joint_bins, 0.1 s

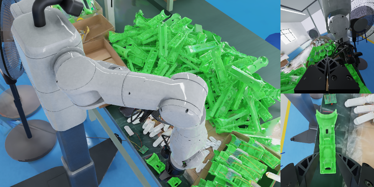R joints 19 -37 -93 -100 32 -9 12, 236 -350 22, -3 26 -97, 99 14 0, 40. L joints 78 -77 -30 -103 10 14 -20, 291 -256 217, 27 -93 -24, -91 -17 -38, 0. Camera -205 -829 1141, 37 59 -71, 85 -53 0

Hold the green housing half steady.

128 128 128 128 128 128 128 0 121 127 138 134 110 142 136 0
